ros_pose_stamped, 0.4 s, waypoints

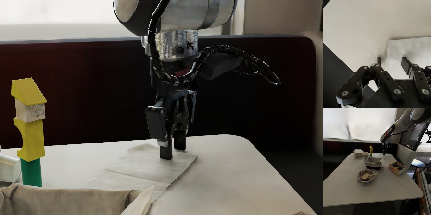R 622 -366 11, -3 2 -100, 2 100 2, 48. Camera 250 370 360, 45 -84 -31, -88 -47 0
pose: {position: {x: 0.6224, y: -0.3656, z: 0.0113}, orientation: {x: -0.009, y: -1.000, z: -0.010, w: 0.016}}
gripper: {position: 0.0484}

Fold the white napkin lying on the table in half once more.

pose: {position: {x: 0.6232, y: -0.3657, z: 0.0114}, orientation: {x: -0.009, y: -1.000, z: -0.010, w: 0.015}}
gripper: {position: 0.0079}
